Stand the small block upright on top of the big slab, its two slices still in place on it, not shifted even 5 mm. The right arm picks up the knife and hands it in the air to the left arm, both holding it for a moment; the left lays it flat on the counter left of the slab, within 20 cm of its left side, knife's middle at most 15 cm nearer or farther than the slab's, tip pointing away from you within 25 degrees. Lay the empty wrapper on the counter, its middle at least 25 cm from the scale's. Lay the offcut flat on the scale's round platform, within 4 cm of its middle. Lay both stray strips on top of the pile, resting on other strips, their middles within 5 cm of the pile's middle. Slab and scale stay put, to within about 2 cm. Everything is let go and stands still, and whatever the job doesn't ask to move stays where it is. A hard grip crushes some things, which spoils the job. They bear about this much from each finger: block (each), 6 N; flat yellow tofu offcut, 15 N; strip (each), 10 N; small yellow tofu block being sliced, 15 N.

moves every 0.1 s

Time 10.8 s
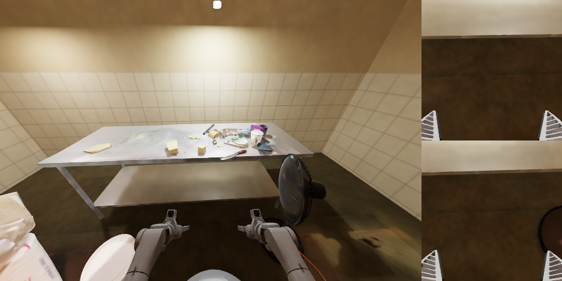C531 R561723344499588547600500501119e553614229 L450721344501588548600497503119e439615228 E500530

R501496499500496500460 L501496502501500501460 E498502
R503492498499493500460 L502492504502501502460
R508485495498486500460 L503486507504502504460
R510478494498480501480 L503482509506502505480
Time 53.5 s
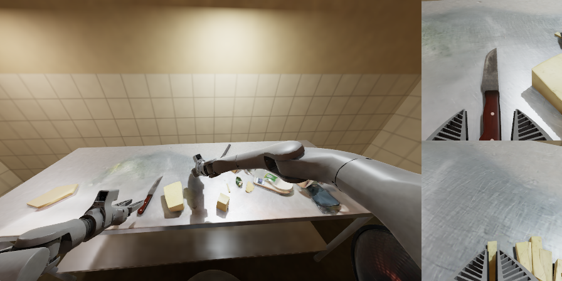C529 R465664416460568562584501554008e561569316 L405645344504565576600499496054e413592199 E500530

R500483500
R500479501
R502481502
R501489501
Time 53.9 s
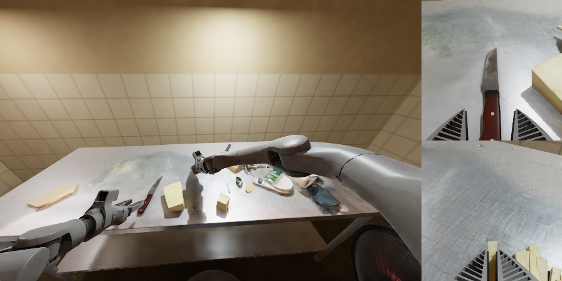C529 R465658416460568562584500554008e563565318 L405645344504565576600499496054e413592199 E500530

R501496501
hold
hold
R509499504500496500500
R516499507500491500500
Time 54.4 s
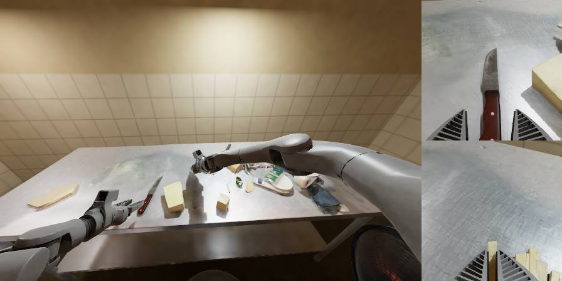C529 R465657416457567560582501558008e565564318 L405645344504565576600499496054e413592199 E500530

R530500513501485500500
R537499518501481500500
R535500518501485499500
R526500515501490499500
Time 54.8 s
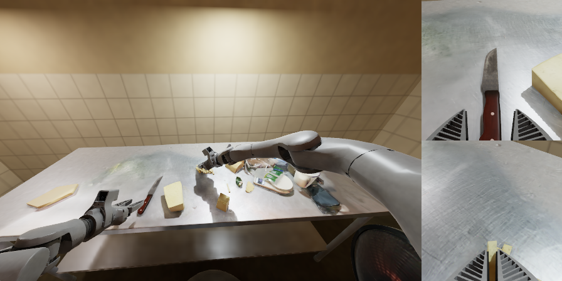C529 R477657421444567549566501575008e571562318 L405645344504565576600499496054e413592199 E500530

R512506507500494500500
R505512503
R501513499
R500510498
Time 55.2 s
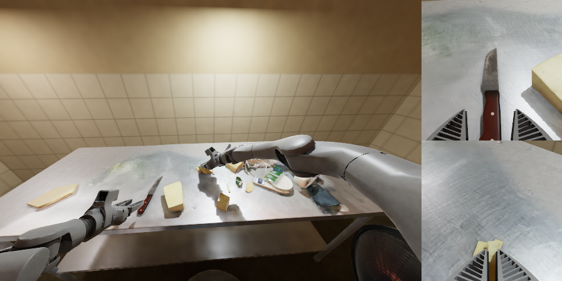C529 R479660423443567547564501577008e568565317 L405645344504565576600499496054e413592199 E500530

R499506498
R499503498
R500502499
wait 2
R500502499
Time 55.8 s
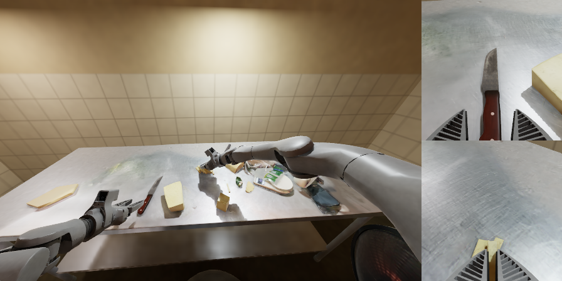C529 R479661423443567547564501577008e568566317 L405645344504565576600499496054e413592199 E500530

hold
hold
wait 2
R500500500500500500510 L508499500497503502521
R500500500500500500510 L516498500493506503521
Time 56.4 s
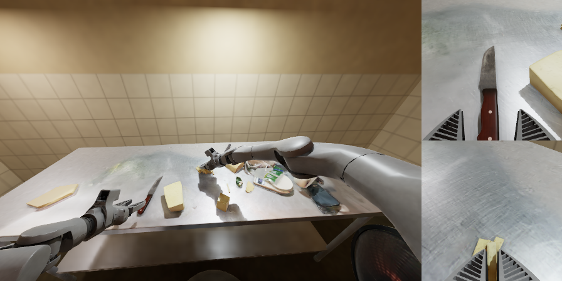C529 R479661423443567547564501577014e569565317 L407646343505568573600500493068e410592201 E500530

R504490496500500500507 L531495502487512505512
R509481492 L541492502483516507500
R509482497 L524491506490511506500
R524484490505500493500 L529494502484514509500e426420579
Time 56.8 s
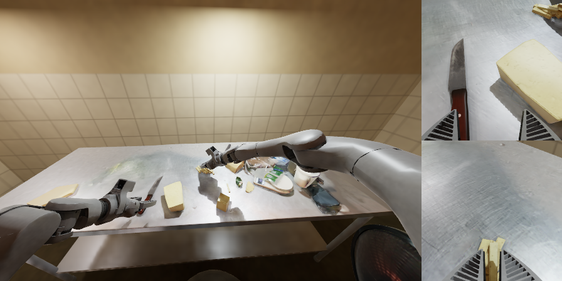C529 R482657420444568547563498578017e576559318 L420645345513577562598500479074e394585218 E500530

R538482478510499486500 L545494500476520512500e429390621
R548477471514497482500 L557491499469526515500e446367661
R553477471516496480500e547466486 L556486499464528519500e473371691
R554480468516496479500e541473482 L538480500461528525500e505355706
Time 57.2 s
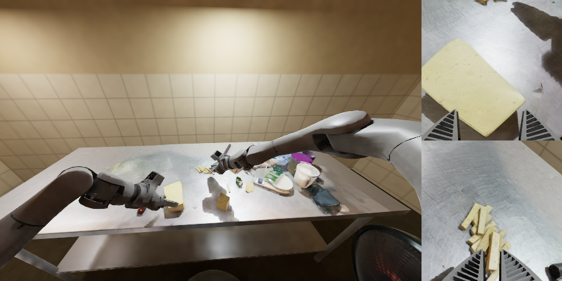C529 R501651409459569559555467577017e594546315 L451648346529586542588494453074e383572246 E500530

R555484467516497478500 L520475502459528530500e542332710
R554485466516497478500 L510472502455530534500e585305711
R552482468516496479500 L502469503453532539500e637284705
R553483468517496478500e523493482 L499465508461526540500e644286677
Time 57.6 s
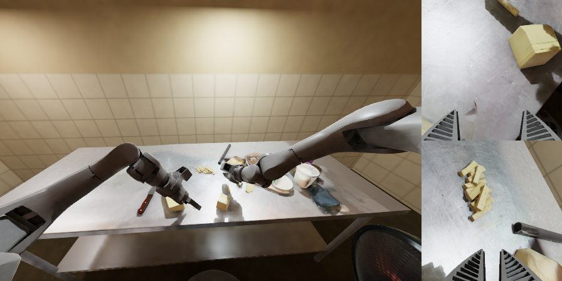C529 R524646396476563574536435567017e605539309 L482649342541590514572478434074e389562281 E500530

R553483469518496476500e521503481 L491462516472519542500e649288648
R553490467517496475500 L485462531487507541500e635292613
R552495467517496475500 L487463546502496538500e617307579
R547496473517495475500e529562447 L493469559514485532500e597333551
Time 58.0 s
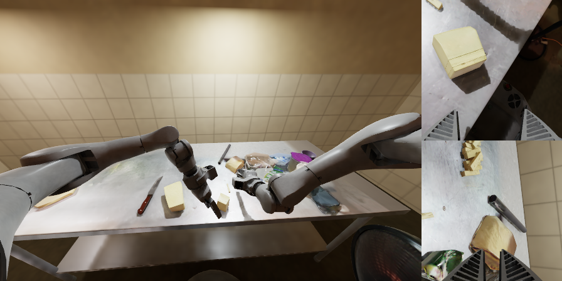C529 R542638388488544589506411545017e612545301 L504646332535593490560469426074e408540309 E500530

R554506470516497474500 L503476568524476525500e579367529
R567520464504504484500 L510482567528474518500e563404514
R567521466495507496500 L522485552526477509500e548444506
R564513488493509503500e525486450 L524489527517487502500e532473503
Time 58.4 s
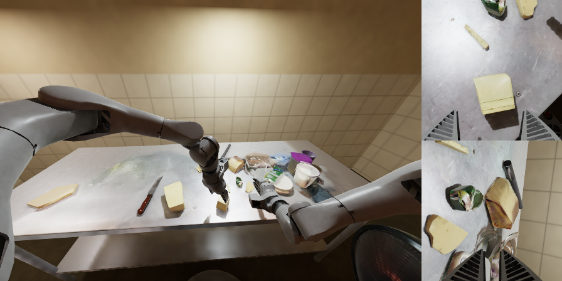C529 R566644377497541591491409540017e623556281 L511641349518596521580498440075e426513317 E500530

R562511505493511506500e518489456 L521494506508496499500
R557519506493512505500 L510498501503499499500
R548518510494510504500 L504501498
R531512510496507503500 L501501499e510487498
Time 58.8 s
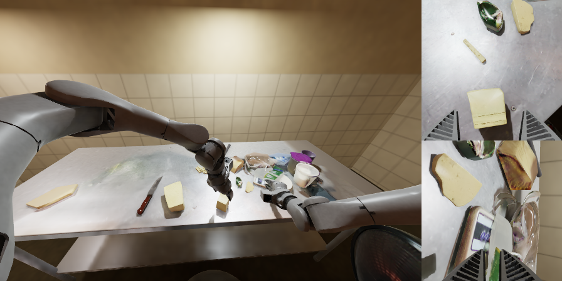C529 R585652379506550587502413550017e628553271 L514641349518595525581500442075e430511317 E500530

R521506507498505502500 L500501499e512484498
R510502504 L503497502
R505499503 L502498500
R502498502 L499502499
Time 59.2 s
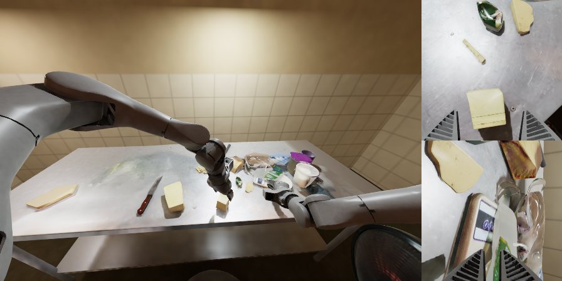C529 R588654380508551586505414551017e628552270 L515640350519595526581500442075e432508317 E500530

R501498502
R501498502
R502498502
R501498501
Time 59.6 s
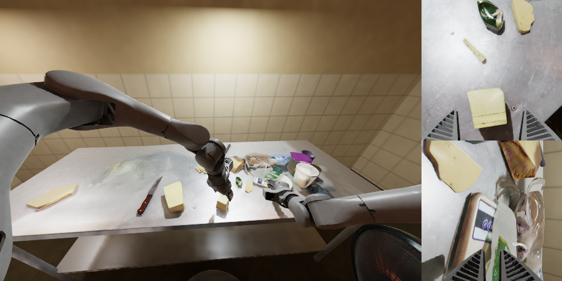C529 R589653381508551586505414551017e628552270 L514640350518595526581500442075e433508317 E500530

hold
hold
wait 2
R503504508502499500518 L500509502499496501500
R505508516504499500518 L500517504498492502500
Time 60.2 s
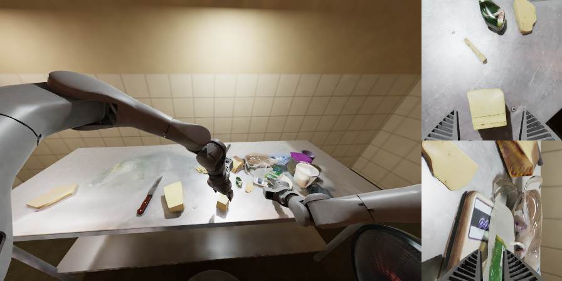C529 R590653383508549587505413549028e627553271 L515642350517595526583500445075e434509317 E500530

R503509518503499500511 L500526506497490502500
R501510514502499500500 L501530506497490502500e526513506
R500507513 L501530505498494502500e525510504
R500507512 L506523506
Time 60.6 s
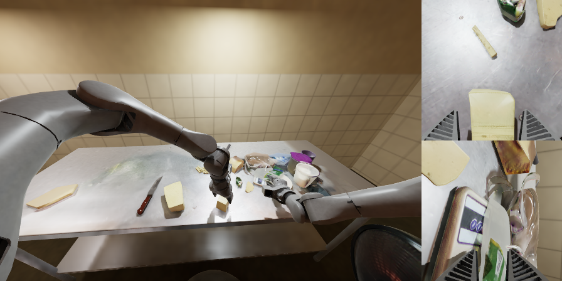C529 R591655390508546588505411546034e626555275 L515653353512596524589500454075e442514319 E500530

R500505513 L505520504
R500504513 L503518503
R499503507 L501511501
R498503502 L500505500e505500500
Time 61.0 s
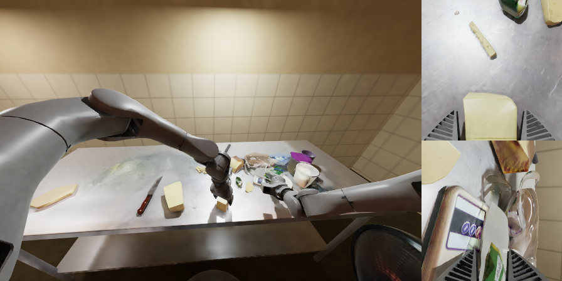C529 R591656394508546588505411546034e625555278 L515658354512596524589500454075e445517320 E500530

R498503499 Le504497500
R499503499 L501499501
R499502499
R499502499
R499502499
hold
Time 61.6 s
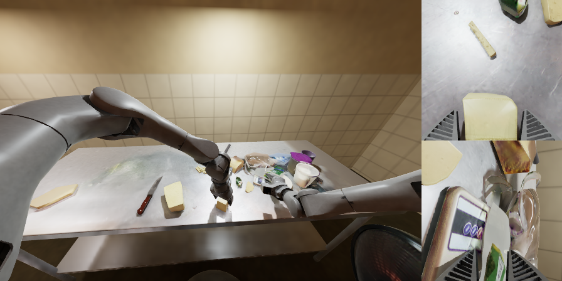C529 R591656394507546588505411546034e625555278 L516658354512596524589500454075e446517320 E500530

hold
hold
hold
R500500500500500500466 L500500500500500500480
R500500500500500500466 L500500500500500500480
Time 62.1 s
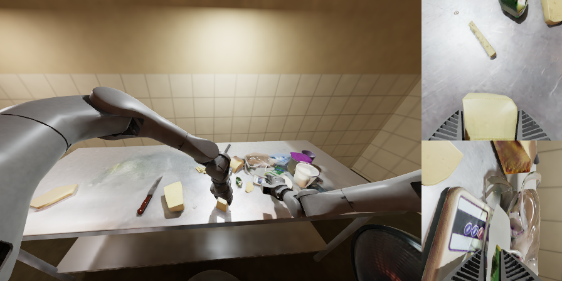C529 R591656394507546588505411546013e625555278 L516658354512596524589500454060e446517320 E500530

R500500500500500500485 L500500500500500500491
R500500500500500500491
R500500500500500500493
R500500500500500500493
R500500500500500500493
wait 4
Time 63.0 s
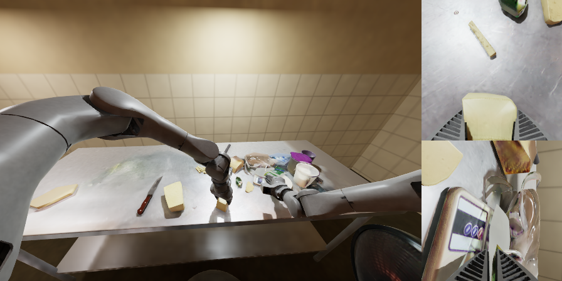C529 R591656394507546588505411546008e625556277 L516658354512596524589500454056e446516320 E500530

R499494494504499499493 L500494501
R499488489508498499493 L500489501
R498486482510497499494 L500483501
R495482480511496499494 L500479501
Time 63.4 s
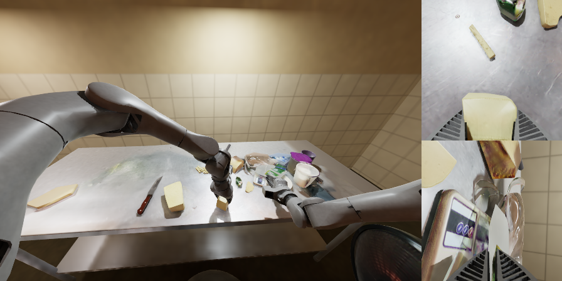C529 R590650390504535593502406535007e626556273 L516654353512596524589500454056e445513319 E500530

R490481479509493499494 L500478502e500480495
R486479481507491500494 L499478502e500479494
R490481488505493501494e506495474 L500483502
R493483494504495501494e504497480 L501488501
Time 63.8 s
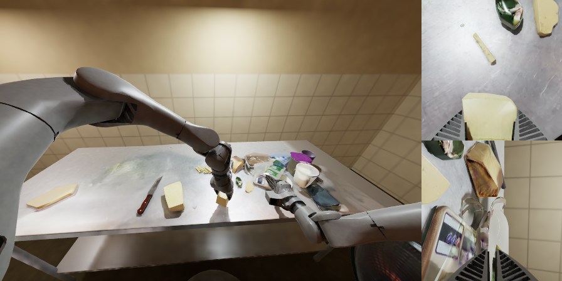C529 R584643384494526596499404526007e628555265 L515647354512596524589500454056e445507318 E500530

R499495494 L501493501
R501499497 L500496501
R500498501
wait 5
R489497497501497499494 L490498502
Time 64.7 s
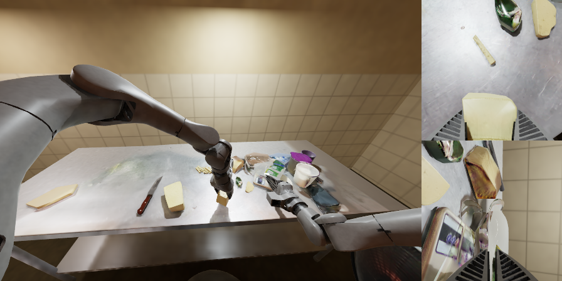C529 R584642383492526596499403526007e629554263 L515645354512596524589500454056e443506317 E500530

R479495493502493498494 L480496504499502500500
R461492486504488496494 L464493508499505500500
R450490482505484495494 L453490511500506500500
R440489479506481494494 L444489513500506500500
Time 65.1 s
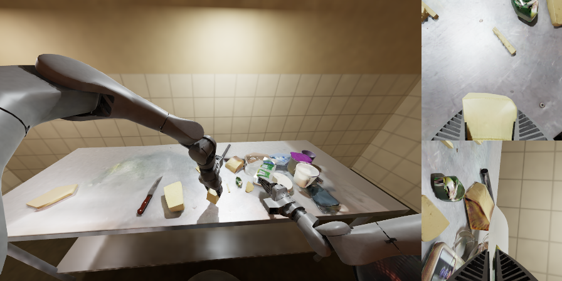C529 R567639376475520595489402518007e629554263 L500643356513597522585500448056e432502314 E500530

R437489479507480494494 L440488513499506499500
R434494480506479494494e498505508 L442489511499505499500e448497482
R434499480505479494494e496508512 L446490510500504499500e451502481
R436510479498485497494 L449494507500503499500
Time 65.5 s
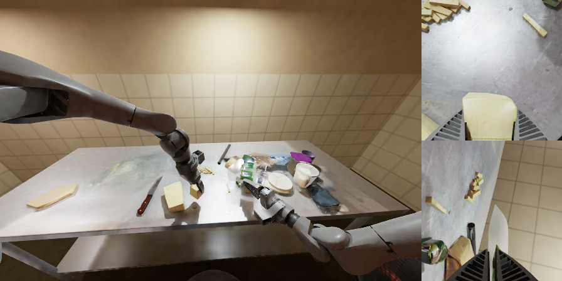C529 R541637367451516585478403506007e628556267 L478639360516597520581499441056e415500307 E500530

R434516480491489500494 L448496505500503500500
R431518481489490502494 L450495506501504500500
R432519483489490502494 L450495506501504500500
R435522485489491501494 L457498504e469509479
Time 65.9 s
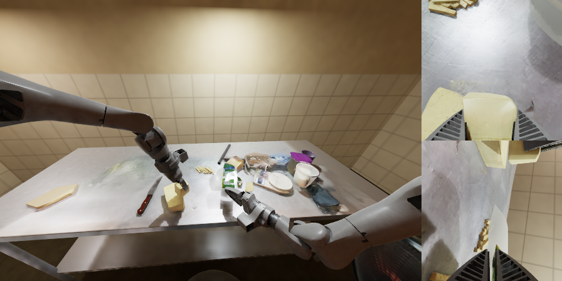C529 R516644360439528575477404517007e623559278 L458638361516596521577501436056e402501299 E500530

R437523484490491501494 L463500504500502499500e473511482
R453523487492493501494e484519519 L476507501
R468525490494495501494e486519511 L485512499
R485528492497498500494 L494514499
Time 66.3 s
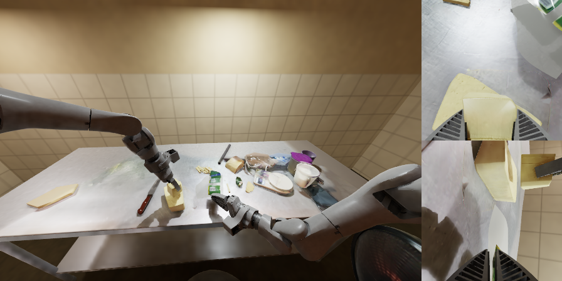C529 R499653356433533567476406523006e617565285 L450640362517596521576500435056e396504295 E500530

R494528495 L498516499
R499520497 L499513499
R499512498 L499510499
R499505499 L500506500
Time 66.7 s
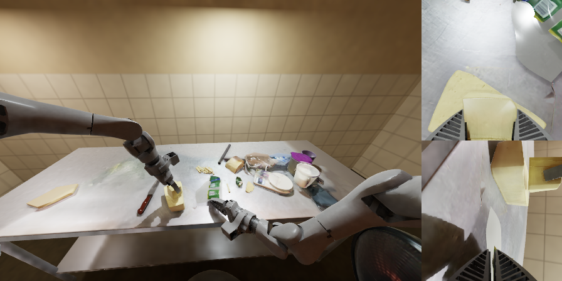C529 R499659354433534566476406523004e615569286 L450643362517596520576500435056e396506295 E500530

R500502500 L500504500
L499503500
L499502500
L499502500
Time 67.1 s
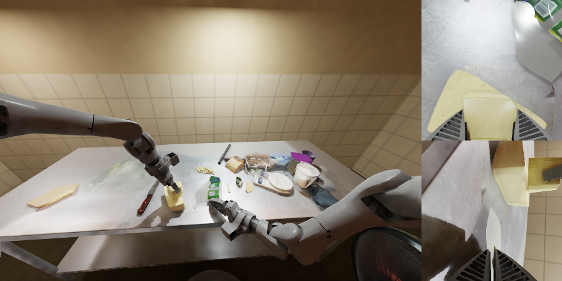C529 R498659354433534566476406524004e615570286 L449644362517596520576500435056e396506296 E500530

hold
hold
hold
hold
R500500500500500500527 L500500500500500500519
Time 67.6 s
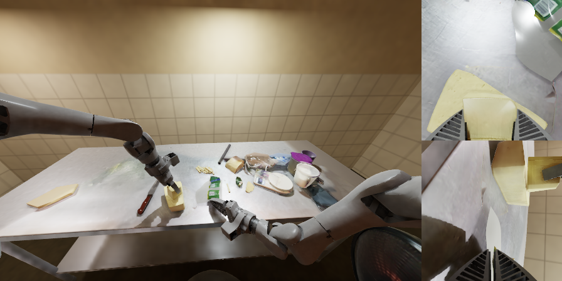C529 R499659354433534566476406524007e615570286 L449644362517596520576500435060e396506296 E500530

R500500500500500500527 L500500500500500500519
R500500500500500500521 L500500500500500500512
hold
hold
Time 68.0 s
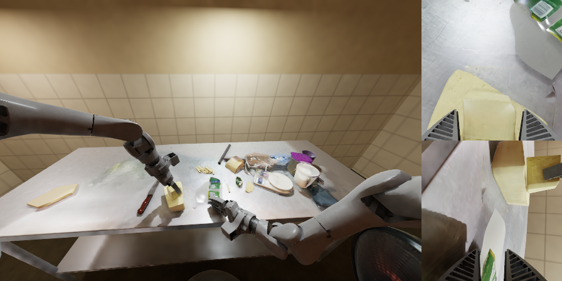C529 R499659354433534566476406524029e615570286 L449644362517596520576500435074e396506296 E500530

hold
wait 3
R507499492 L499492498
R515498484 L497484496
R525497479498501500500 L494471492
